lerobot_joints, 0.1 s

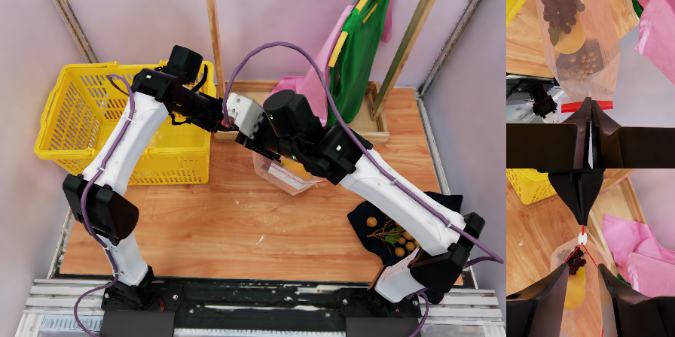R joints 53 87 100 -44 9 -28, 289 8 345, 62 58 -53, 78 -41 47, 30. L joints -21 103 112 -70 26 -82, 346 60 293, 25 -56 -79, 74 -42 53, 2. Camera -167 0 971, 51 3 -86, 3 -100 -1
{"right_j1.pos": 53.2, "right_j2.pos": 87.5, "right_j3.pos": 99.6, "right_j4.pos": -43.8, "right_j5.pos": 8.8, "right_j6.pos": -28.4, "right_grip.pos": 34, "left_j1.pos": -21.2, "left_j2.pos": 103.0, "left_j3.pos": 111.9, "left_j4.pos": -70.0, "left_j5.pos": 25.8, "left_j6.pos": -81.7, "left_grip.pos": 2}

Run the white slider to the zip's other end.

{"right_j1.pos": 55.3, "right_j2.pos": 89.5, "right_j3.pos": 98.2, "right_j4.pos": -42.2, "right_j5.pos": 14.9, "right_j6.pos": -29.2, "right_grip.pos": 35, "left_j1.pos": -21.2, "left_j2.pos": 103.0, "left_j3.pos": 111.9, "left_j4.pos": -70.0, "left_j5.pos": 25.8, "left_j6.pos": -81.7, "left_grip.pos": 0}
